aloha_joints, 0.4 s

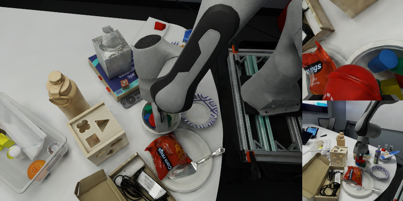R joints 1 14 16 -147 37 152 15, 393 146 123, -15 31 -94, 19 -92 -33, 57. Camera 410 420 777, 2 -45 -89, -100 -5 1
[0.025, 0.236, 0.273, -2.571, 0.641, 2.659, 0.269, 0.73]

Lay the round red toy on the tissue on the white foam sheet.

[0.018, -0.114, 0.253, -2.771, 0.594, 2.502, 0.322, 0.65]
